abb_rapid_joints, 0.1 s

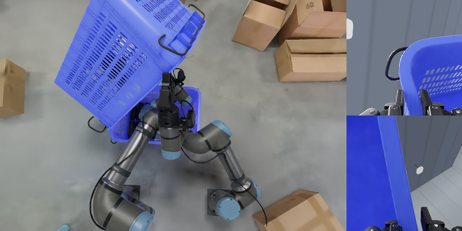R joints -54 -151 -55 65 104 59, 747 138 628, 50 61 61, 80 -5 -60, 24. L joints -115 -99 -84 52 112 100, 477 36 1004, 72 5 70, 69 -16 -70, 25. Camera 194 1 1549, 27 2 -96, 4 -100 -1
T_ROB_R: MoveAbsJ [-54.5,-151.2,-54.5,64.7,103.9,58.9], vmax, fine, tool0;
T_ROB_R: g_MoveTo 24.0;
T_ROB_L: MoveAbsJ [-115.4,-99.2,-84.0,52.2,111.9,99.5], vmax, fine, tool0;
T_ROB_L: g_MoveTo 24.8;

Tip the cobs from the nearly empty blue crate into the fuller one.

T_ROB_R: MoveAbsJ [-54.4,-151.4,-54.5,64.5,103.8,58.9], vmax, fine, tool0;
T_ROB_R: g_MoveTo 0.0;
T_ROB_L: MoveAbsJ [-115.6,-99.4,-84.0,52.4,111.5,99.6], vmax, fine, tool0;
T_ROB_L: g_MoveTo 0.3;
